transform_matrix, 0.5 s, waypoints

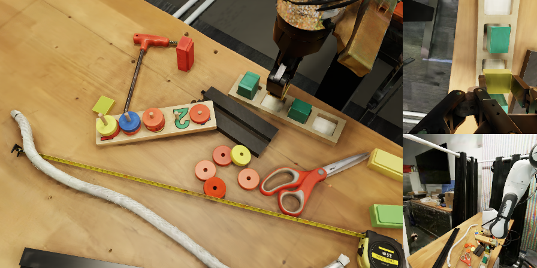R 428 21 68, 0 1 -100, 95 32 0, 31. Camera 766 185 555, -31 -34 -89, -74 68 0
matrix: -0.323 0.946 -0.005 0.428 0.946 0.323 0.007 0.021 0.008 -0.002 -1.000 0.068; gripper: 0.031

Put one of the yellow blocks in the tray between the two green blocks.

matrix: -0.322 0.947 0.004 0.431 0.947 0.322 0.000 0.019 -0.001 0.004 -1.000 0.058; gripper: 0.000
